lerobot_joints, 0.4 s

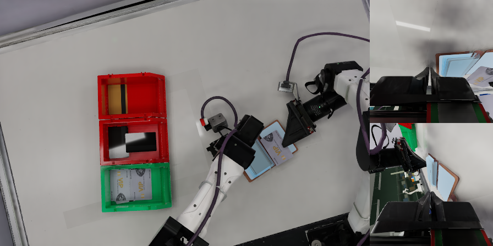R joints -9 137 87 -85 -59 -48, 287 -216 46, -23 90 -37, 7 -36 -93, 0. L joints -51 137 112 -65 2 -62, 254 -61 15, -3 -2 -100, 20 -98 1, 6. Camera 294 66 1162, 10 -3 -99, -27 -96 0
{"right_j1.pos": -9.3, "right_j2.pos": 136.7, "right_j3.pos": 87.0, "right_j4.pos": -84.8, "right_j5.pos": -58.6, "right_j6.pos": -47.7, "right_grip.pos": 0, "left_j1.pos": -50.8, "left_j2.pos": 137.3, "left_j3.pos": 112.1, "left_j4.pos": -65.2, "left_j5.pos": 2.2, "left_j6.pos": -62.1, "left_grip.pos": 6}

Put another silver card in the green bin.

{"right_j1.pos": -9.9, "right_j2.pos": 135.6, "right_j3.pos": 84.7, "right_j4.pos": -85.4, "right_j5.pos": -63.2, "right_j6.pos": -49.0, "right_grip.pos": 0, "left_j1.pos": -46.5, "left_j2.pos": 118.4, "left_j3.pos": 90.7, "left_j4.pos": -43.0, "left_j5.pos": 14.2, "left_j6.pos": -58.7, "left_grip.pos": 14}
